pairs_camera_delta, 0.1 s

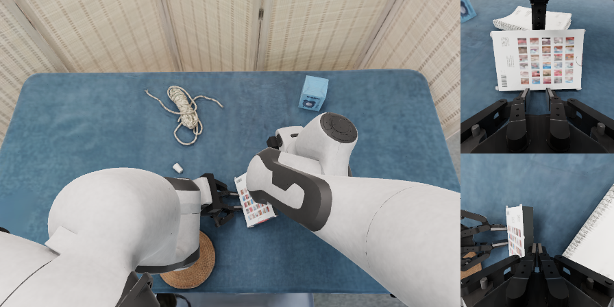R 119 90 810, -20 41 89, 95 -14 29, 1. L 12 137 862, 72 11 69, 24 89 -39, 28. Camera 867, -1 -40 -92

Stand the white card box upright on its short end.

R: position x=-32 y=+14 z=-21 rotation rx=-1.7 ry=+0.1 rz=+0.6 grip=-1 | L: position x=+15 y=+3 z=-3 rotation rx=+0.1 ry=+1.0 rz=+0.6
